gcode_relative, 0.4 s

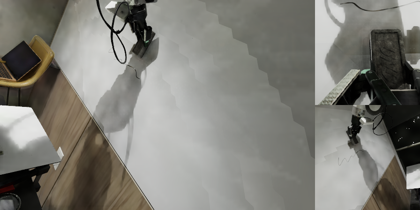R 661 100 518, 78 1 -63, 0 100 2, 44. Camera 138 -462 499, 83 49 -25, 54 -65 54

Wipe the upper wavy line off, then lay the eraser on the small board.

G91 G1 X-1.6 Y-71.6 Z-9.9 A0.0 B0.1 C-0.1 S4.1
